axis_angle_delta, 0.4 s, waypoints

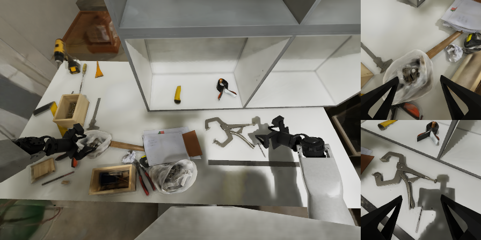R 448 -359 114, 61 34 -72, 50 -87 0, 85. L 393 498 122, 39 -39 -84, -72 -69 -1, 89. Base. Head 0 62. Camera 159 60 797, 47 0 -88, 0 -100 0

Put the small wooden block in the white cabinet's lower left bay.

right position: 0.0 0.3 -0.1; rotation: 0.81 0.33 0.49 0.5; gripper: 8.6
left position: -2.0 5.6 -0.2; rotation: 0.12 -0.17 -0.98 3.2; gripper: 9.0
base: 0.0 0.0 0.0
